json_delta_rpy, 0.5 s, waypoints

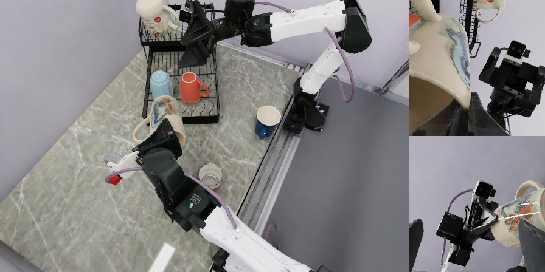R 333 -49 390, 56 82 9, 24 -5 -97, 86. L 288 135 324, 77 -61 -20, 18 -9 98, 8. Camera 32 390 862, 25 -44 -86, -88 -47 -1

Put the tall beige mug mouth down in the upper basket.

{"right": {"position": {"x": -5.8, "y": 29.4, "z": -39.8}, "rotation": {"roll": 3.8, "pitch": 9.4, "yaw": 6.5}, "grip": 1.00}, "left": {"position": {"x": 0.4, "y": -2.6, "z": 39.9}, "rotation": {"roll": -3.8, "pitch": -7.7, "yaw": -0.1}, "grip": 0.00}}
